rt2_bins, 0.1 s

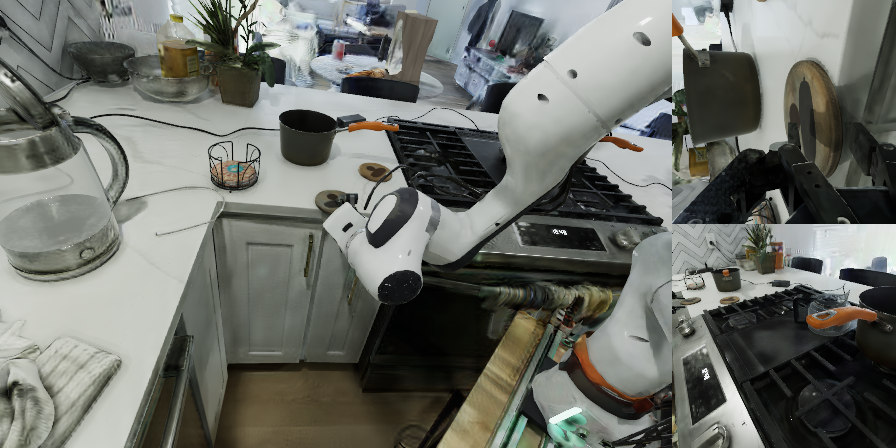R 590 98 8, 80 -51 -31, -26 17 -95, 39. Camera 201 600 472, 48 -62 -62, -70 -69 15

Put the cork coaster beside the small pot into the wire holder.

0 128 128 128 128 128 128 255
